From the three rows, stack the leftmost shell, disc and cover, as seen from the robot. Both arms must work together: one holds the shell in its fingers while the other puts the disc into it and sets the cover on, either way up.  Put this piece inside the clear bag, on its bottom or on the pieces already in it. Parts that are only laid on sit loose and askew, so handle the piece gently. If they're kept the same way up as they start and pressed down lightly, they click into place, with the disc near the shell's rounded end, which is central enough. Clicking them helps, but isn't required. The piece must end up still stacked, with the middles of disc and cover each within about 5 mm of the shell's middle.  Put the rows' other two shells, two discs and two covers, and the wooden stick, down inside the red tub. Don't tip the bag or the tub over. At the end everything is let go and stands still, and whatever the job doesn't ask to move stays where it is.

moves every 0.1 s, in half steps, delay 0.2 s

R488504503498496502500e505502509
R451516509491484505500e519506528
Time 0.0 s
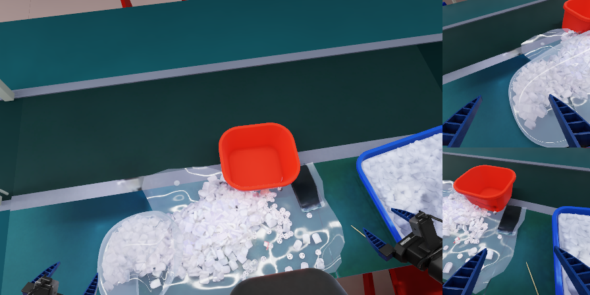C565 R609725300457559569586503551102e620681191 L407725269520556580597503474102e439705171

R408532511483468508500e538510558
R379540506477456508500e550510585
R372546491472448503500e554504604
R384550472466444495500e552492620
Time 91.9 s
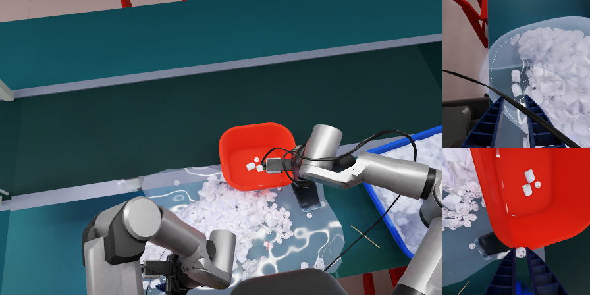C565 R555741345497596527508473596015e606653290 L454754264437577490493506600030e455652282

R404576573505554545500e446590515
R411586563501558546500e443594506
R425592549497560546500e442594496
R440592532496556542500e447588487
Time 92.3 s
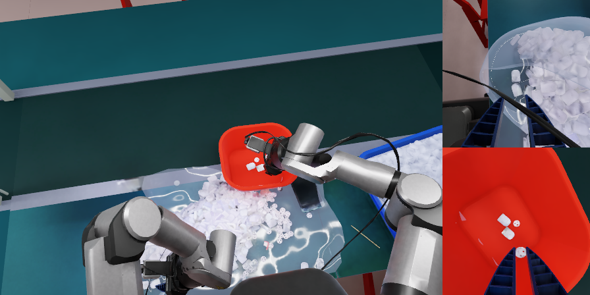C565 R535755361479590537552478583015e596668293 L454754264437577490493506600030e455652282

R458586516493548533500e453574483
R473570505491536525500e464556482
R486544501495522514500e479534488
R498520498497510506500e492514495
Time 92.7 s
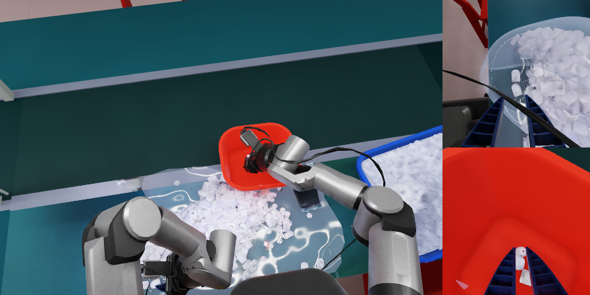C565 R525772366470585543580498560015e587682291 L454754264437577490493506600030e455652282

hold
hold
hold
hold
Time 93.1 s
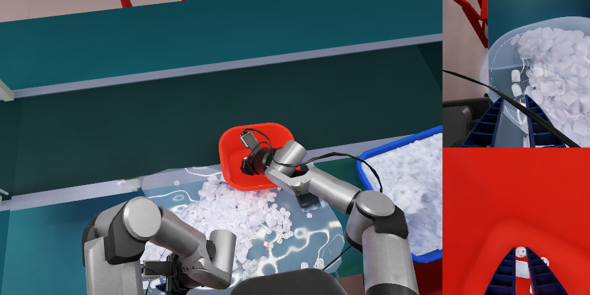C565 R524774366470585543582500557015e585686290 L454754264437577490493506600030e455652282

hold
hold
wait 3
R500498500500500500524
R500496500500500500524
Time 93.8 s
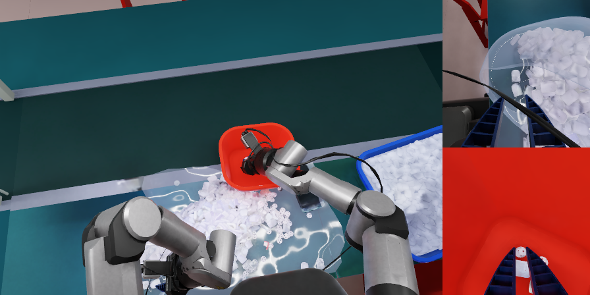C565 R524774366470585544583500556015e585686290 L454754264437577490493506600030e455652282

R500496500500500498515
hold
hold
hold
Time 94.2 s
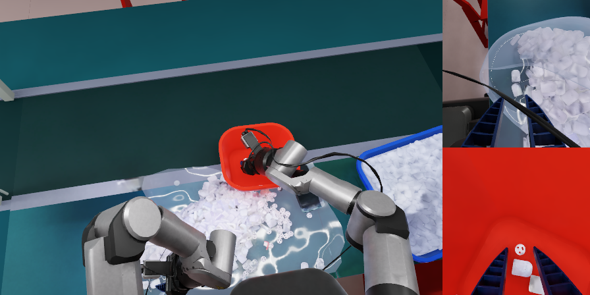C565 R524774366470585544583500556038e585685290 L454754264437577490493506600030e455652282

hold
R500494500e504498500
R504482498500496498500e514490501
R513462495502492496500e530476505
R521444490503488492500e542464506
R528434479501484488500e550454505
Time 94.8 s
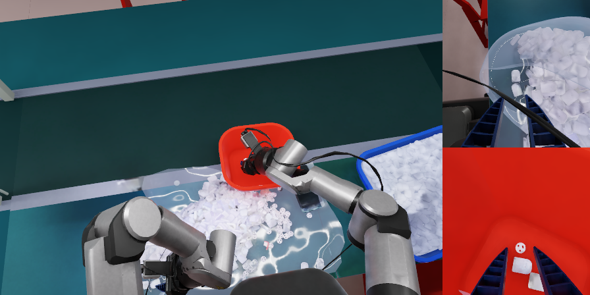C565 R525770365470585543581499559038e588682291 L454754264437577490493506600030e455652282

R533424469501480486500e556446502
R542420458502480484500e561440496
R549422449502480482500e561438490
R554428439500478478500e560436486
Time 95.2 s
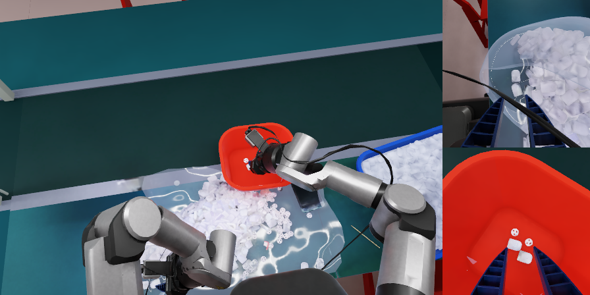C565 R533755359474588540572490568038e599672291 L454754264437577490493506600030e455652282

R559434434500480478500e556438482
R559440434502482478500e553440477
R559450436500484478500e545448474
R550460443500486482500e536458478
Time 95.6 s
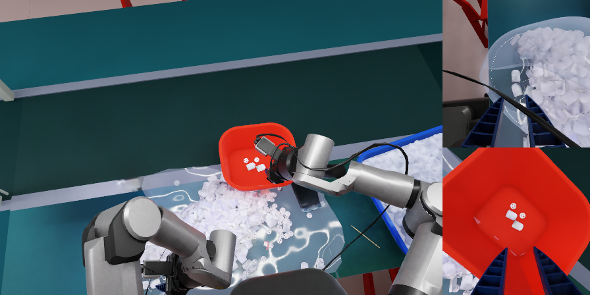C565 R545742345483591537559480578038e610661288 L454754264437577490493506600030e455652282

R539470458501490486500e528468481
R525482472501494492500e515480487
R509492489e507492495
hold
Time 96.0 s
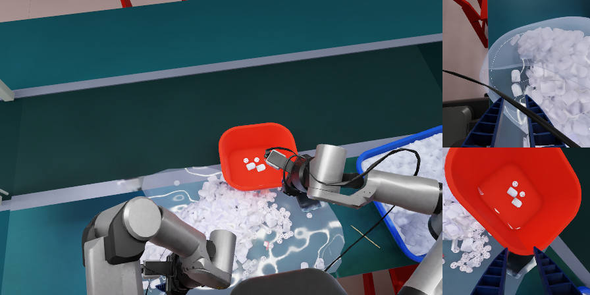C565 R553736336490593536551474582038e616654284 L454754264437577490493506600030e455652282

hold
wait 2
R511532471495494493500e502510498
R535606389480478480500e511534489
R558670283463458472500e521560476
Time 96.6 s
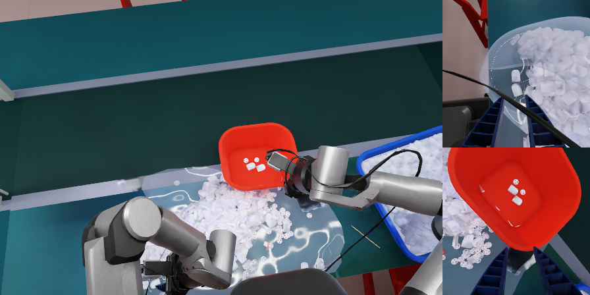C565 R554737334491593535549473583038e617655283 L454754264437577490493506600030e455652282

R535616335472470483500e516544482
R532596308467470489500e517544476
R532588270465460492500e520550466
R526568282462468494500e517544470
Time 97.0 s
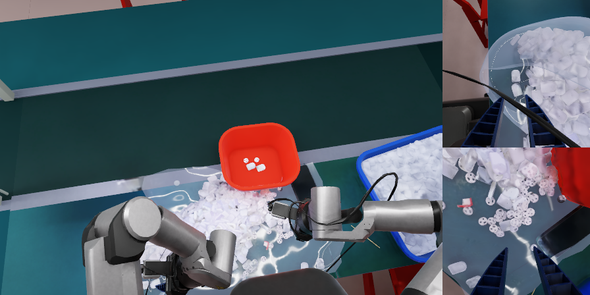C565 R563762300499599516524484596038e620663279 L454754264437577490493506600030e455652282

R508522404484488498500e505520486
R500504480
hold
hold
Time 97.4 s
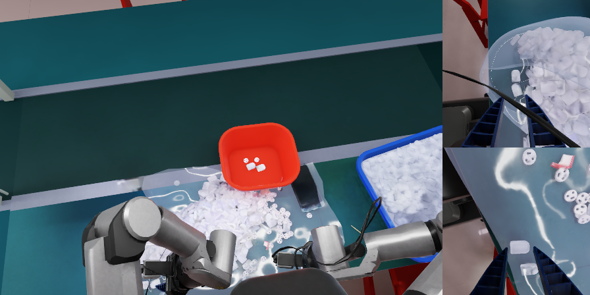C565 R566770273500600500510500599038e622668275 L454754264437577490493506600030e455652282

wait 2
R498508500
R498512500
R498510498
R498510498
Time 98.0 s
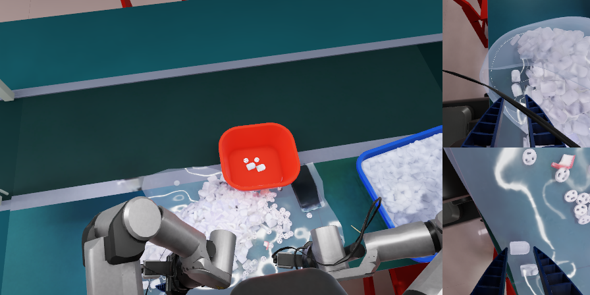C565 R566772273500600500510499599038e622669275 L454754264437577490493506600030e455652282

R498512500
R500512500
R500510500
R498508500
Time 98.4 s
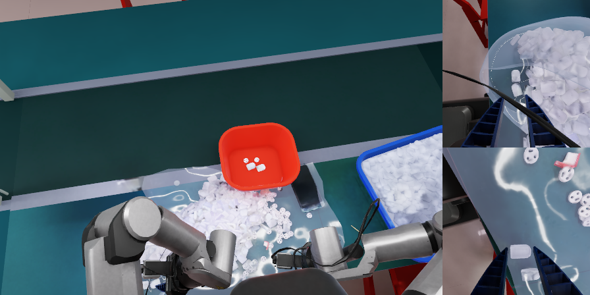C565 R566774273500600500510499599038e621670275 L454754264437577490493506600030e455652282

R498506500500500502485
R498502500500500502485
R500502502500500500491e495494506
R500500502500500500494e495496508
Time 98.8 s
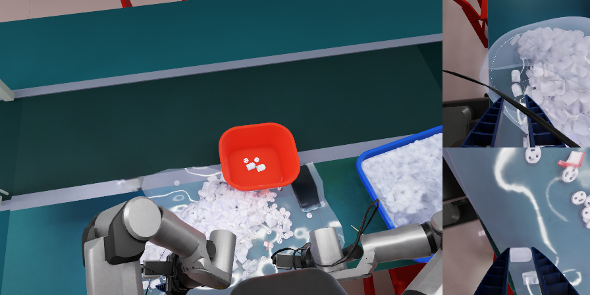C565 R566775273500600500510500599030e621671275 L454754264437577490493506600030e455652282

R500500502500500500494
R500500502500500500494
R500488500500500500504
R500476502
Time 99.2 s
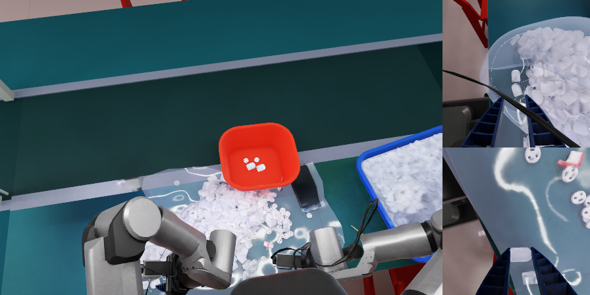C565 R566775273500600500510500599030e621670276 L454754264437577490493506600030e455652282

R500472502
R500484502
R500494502
hold
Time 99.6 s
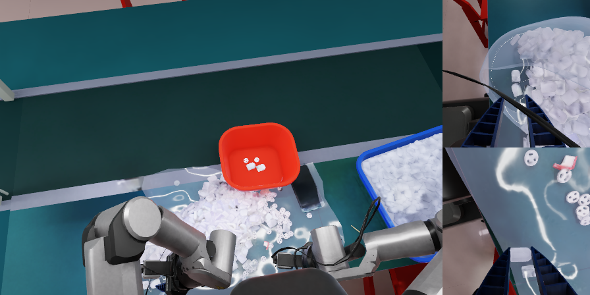C565 R566771273500600500510500599030e622668276 L454754264437577490493506600030e455652282

hold
hold
hold
hold
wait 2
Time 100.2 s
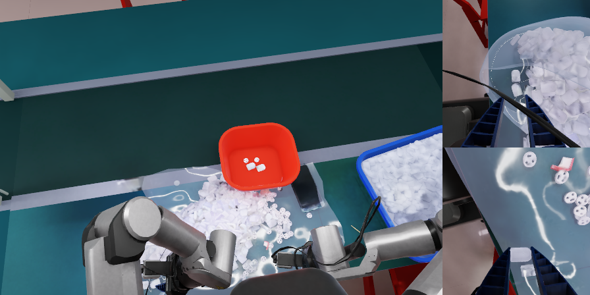C565 R566770273500600500510500599030e621666277 L454754264437577490493506600030e455652282

R484480579514516505500e499480508
R446412752546548525500e496436518
R454420716542538522500e499444514
R444352752551540533500e499432510
R440330731546542541500e499436506
R468380656534522524500e500460502
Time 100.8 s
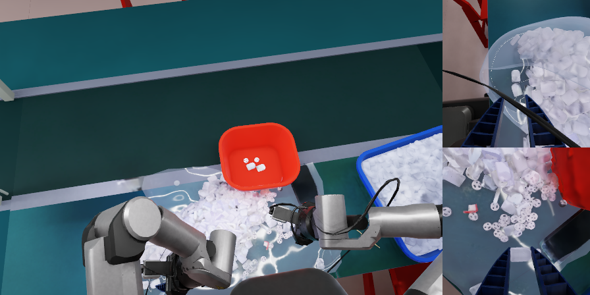C565 R556753314487595527541480589030e621657278 L454754264437577490493506600030e455652282

R493472529505504507500
R498500500
hold
hold
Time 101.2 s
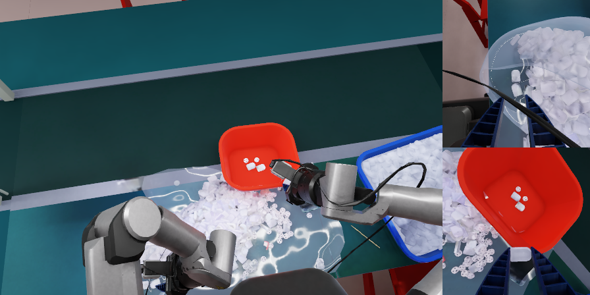C565 R552738333480589542552473581030e621651279 L454754264437577490493506600030e455652282

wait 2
R495502506e496504504
R490508523502506504500e489512511
R478516542501512508500e480526520
R470524559501516512500e469538527
R460532572501522514500e459546532
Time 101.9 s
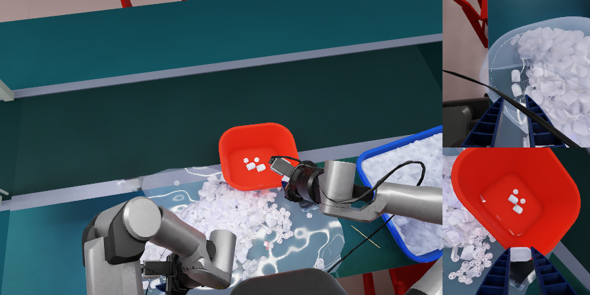C565 R550739338480588544556474578030e618654281 L454754264437577490493506600030e455652282

R460540578500526516500e450554533
R454548580500528518500e442560532
R458558574498532518500e437562528
R457564566496532518500e431564523
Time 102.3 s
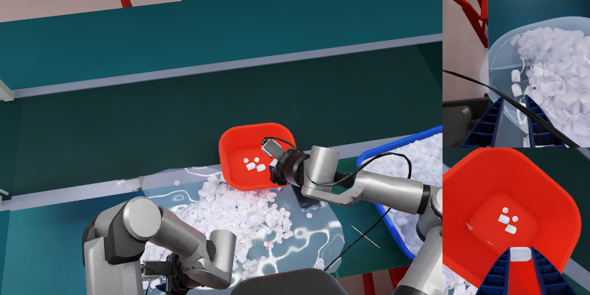C565 R542747355478585549572481566030e609664287 L454754264437577490493506600030e455652282

R460570554494532517500e430562517
R465572543492530515500e431558511
R471570529493528511500e433552505
R476564518493526509500e440546500
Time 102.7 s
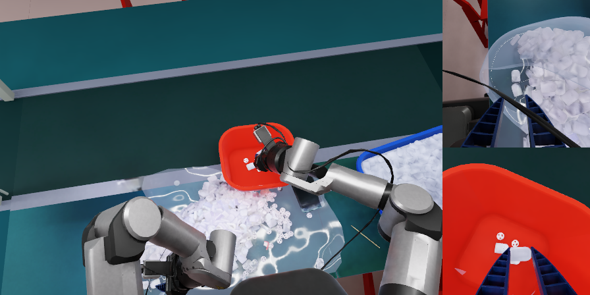C565 R534760367479584551587493548030e596676291 L454754264437577490493506600030e455652282

R481556508493520507500e450538497
R488544503495516506500e462526496
R492528499498510504500e478516498
R496512498e490506499
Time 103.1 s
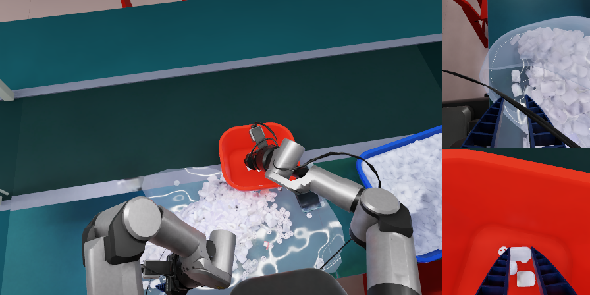C565 R530771370482585550594499534030e586683291 L454754264437577490493506600030e455652282

R498504498
hold
hold
hold
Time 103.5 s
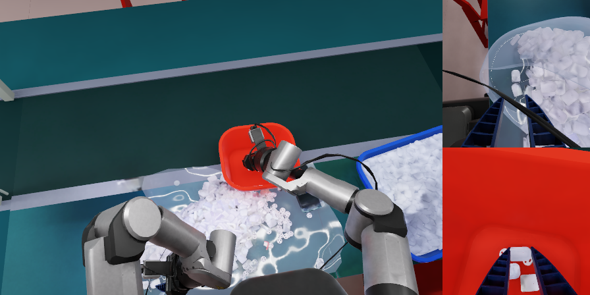C565 R530773370483585550594500533030e584685291 L454754264437577490493506600030e455652282

R498500498500500500514
R498498500500500500510
R500498500500500500505
hold
hold
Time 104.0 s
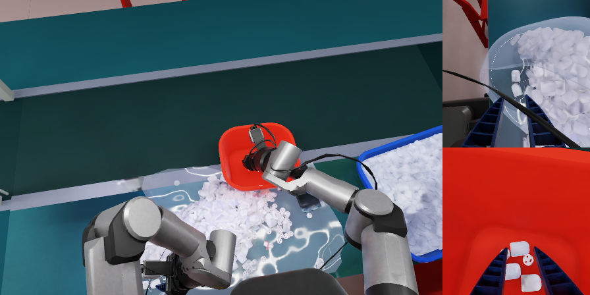C565 R530773370482585550594500533040e584685291 L454754264437577490493506600030e455652282

hold
R502494500500498498500e504496500
R508480499500492496500e516486504
R518460500503482490500e534474505
R532444499508476485500e548462505
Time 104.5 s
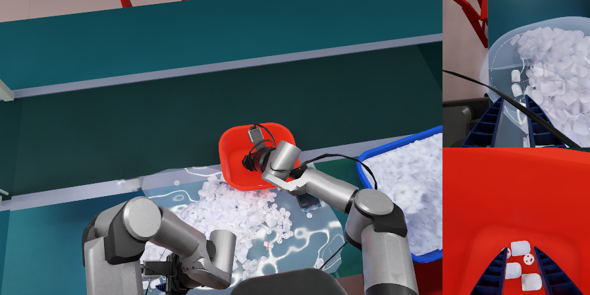C565 R530771369482585550593499536040e586683291 L454754264437577490493506600030e455652282

R537434490508470483500e558452502
R544430478506466479500e564444499
R552426467506464477500e567436493
R555426453505460474500e570432487
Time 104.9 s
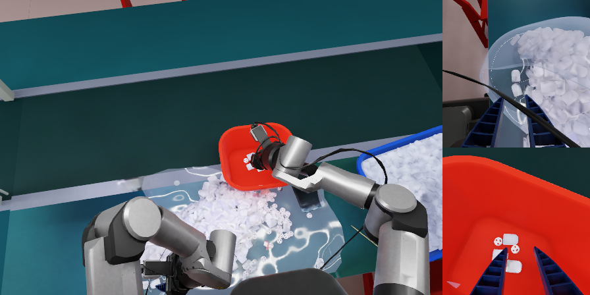C565 R537759367482585550583486554040e596674291 L454754264437577490493506600030e455652282

R562432442503460472500e569430479
R561440436501464472500e563434474
R561448432501466474500e555438469
R553456433500470476500e550444467
